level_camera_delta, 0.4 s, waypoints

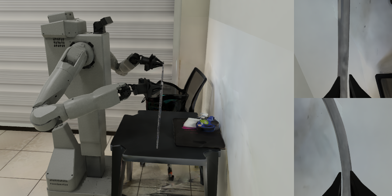R 77 442 1389, 95 1 31, 5 -99 -12, 12. L 109 411 1829, 95 14 -29, -6 96 27, 12. Camera 830, 0 34 94, 100 0 0

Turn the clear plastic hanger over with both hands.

R475527498500503480488 L478534500497503478488
